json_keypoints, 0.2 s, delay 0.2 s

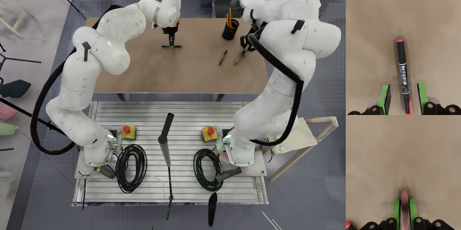R 542 -478 17, -21 16 -97, -63 -77 1, 9. L 597 -12 34, 0 0 -100, 100 -1 0, 36. Camera -254 -18 960, 36 0 -93, 0 -100 0
{"right": {"points": [566.9, -497.5, 133.1, 551.6, -466.7, 17.1, 533.0, -489.6, 17.3]}, "left": {"points": [596.5, -12.3, 153.7, 625.0, -12.5, 33.8, 568.9, -12.1, 33.6]}}

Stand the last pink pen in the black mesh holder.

{"right": {"points": [568.3, -489.2, 180.6, 559.0, -462.8, 63.5, 547.8, -479.3, 62.4]}, "left": {"points": [581.2, 19.4, 178.4, 609.6, 19.5, 58.5, 553.8, 19.9, 58.3]}}
